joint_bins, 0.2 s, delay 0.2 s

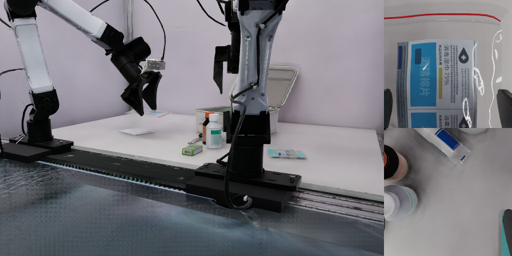R joints 23 58 45 -27 0 1, 275 -189 182, 71 30 -63, 39 -92 0, 85. L joints -28 81 50 -30 32 49, 244 101 107, 11 -67 -74, -99 -10 -5, 74. Camera -570 -490 237, 87 46 -19, 47 -88 0

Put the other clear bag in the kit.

128 128 128 128 128 128 255 122 160 169 134 109 101 101
